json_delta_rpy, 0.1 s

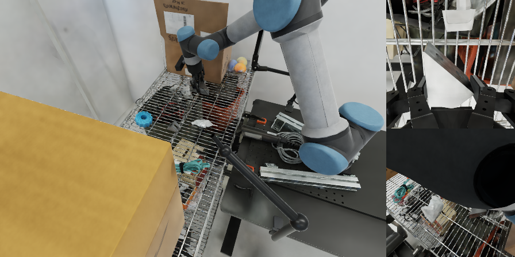R 580 -255 77, -22 -8 -97, 0 -100 8, 52. Camera 325 573 770, 22 -61 -77, -95 -33 -1

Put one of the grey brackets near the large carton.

{"arm": {"grip": 0.15}}
